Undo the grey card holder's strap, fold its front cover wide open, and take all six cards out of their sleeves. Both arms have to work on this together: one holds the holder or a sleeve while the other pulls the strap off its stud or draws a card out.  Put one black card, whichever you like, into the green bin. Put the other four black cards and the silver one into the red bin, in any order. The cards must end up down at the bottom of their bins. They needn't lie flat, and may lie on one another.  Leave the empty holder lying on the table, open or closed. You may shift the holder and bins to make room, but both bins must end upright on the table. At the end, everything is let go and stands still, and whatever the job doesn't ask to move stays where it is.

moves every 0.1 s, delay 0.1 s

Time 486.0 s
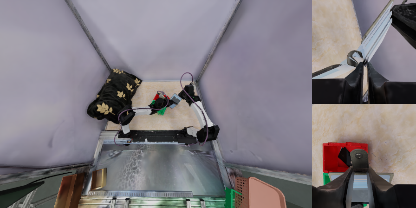C561 R553684379497562578580549465020 L538694363576521561544414475004

L497504497
L497504496
R503499501 L497505496
R503499502 L497505495
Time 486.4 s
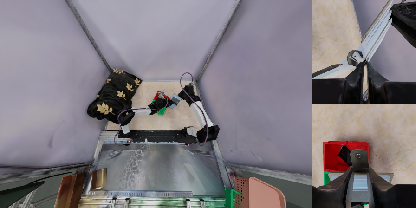C561 R552684379495562578580550465020 L537694362576521561544414475004

R504499502 L497506495
R504499502 L498506496
R504498502 L499506497
R505498502 L500506497
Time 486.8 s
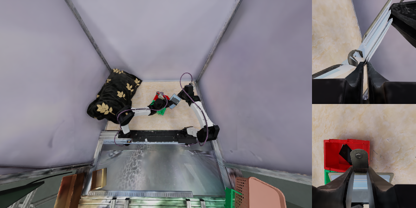C561 R551684379494563578580550466020 L536694362577520561543413475004

R504498502 L500506497
R504498502 L499506497
R504498502 L499506498
R504498502 L499506499
R504498502 L499506499
R504498502 L498506500
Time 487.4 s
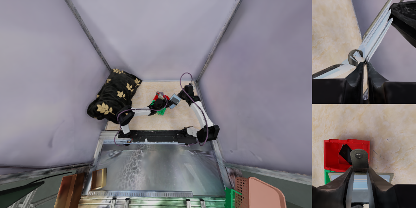C561 R552684379494563578580550466020 L536694362577520561543413475004

R504498502 L498506500
R504498502 L498506500
R504498502 L499505500
R503498502 L499505501
R496500499
R488502496498495503490 L502495502
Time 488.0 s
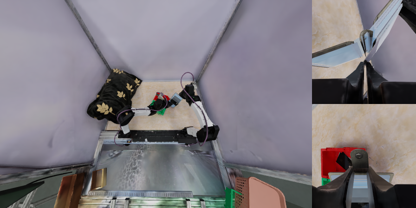C561 R556683381502560580580548462020 L535697361576523561545414476003

R487503495497494504490 L502494502
R489503495497495504490 L502494502
R490502495497496503490 L502495502
R492502496498497503490 L502494502
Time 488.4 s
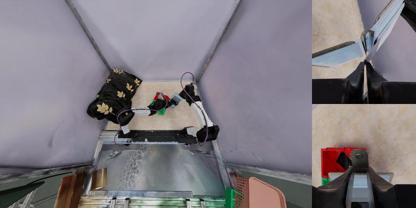C561 R555683381500561579580548463020 L535697361576523561546414476003

R493502496498497502490 L502495502
R494501497498498502490 L502495502
R496501498 L502495501
R497500498 L502495501
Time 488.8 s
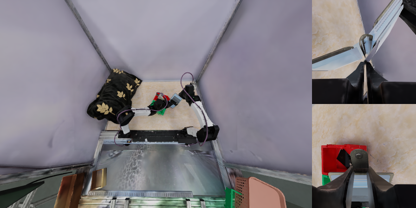C561 R554684380497562578580548464020 L535697361576523561546414476003

R499498500 L502495501
R500498501 L502496501
R501498501 L502497500
R501498501 L502498499
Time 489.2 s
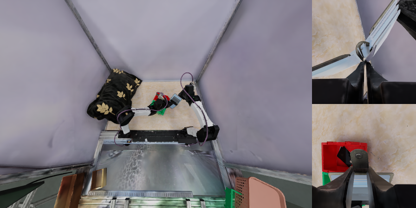C561 R553684379496563578580549465020 L536696362576522562545414476003

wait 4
L501500500501501500514
L501500500500501500509
L501499501500501500506
L502499501
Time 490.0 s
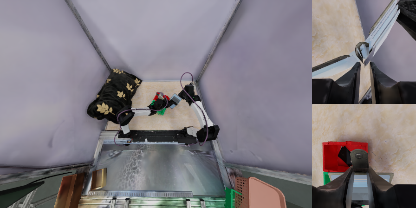C561 R553684379496563578580549464020 L536696362576522562545414476012

L503499501
L504501501
L504502502
L504503503
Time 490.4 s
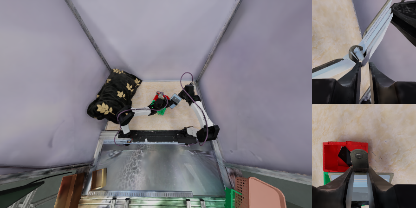C561 R553684379496563578580549464020 L537693362576520562544414475012

L502505502
L500507501
L499509500
L499508500
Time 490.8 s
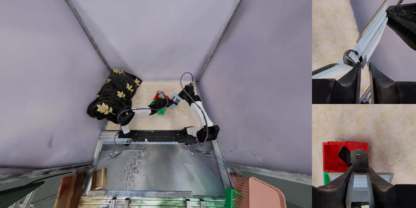C561 R553684379496563578580549464020 L538693363576520562543414474012

L499509500
L499508500
L499507500
L500504500
hold
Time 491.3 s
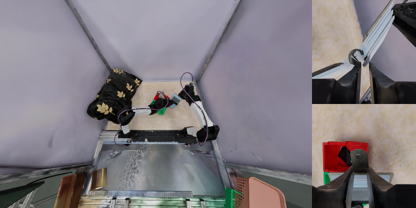C561 R553684379496563578580549464020 L537695363576522561545414475012

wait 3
L500498500
L501497499
L501496499
L501495498
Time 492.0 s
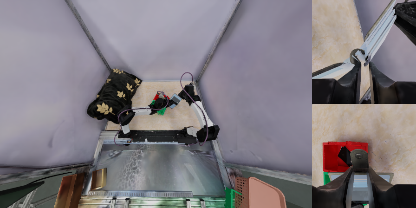C561 R553684379496563578580549464020 L538695363576522561545414475012

L501495497
L502495497
L501495497
L501494497
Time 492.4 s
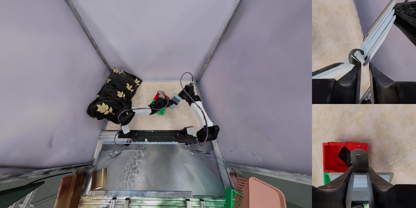C561 R553683379496562578580549464020 L538694363576523561545414476012

L501495497
L501495497
L501495497
L500495498
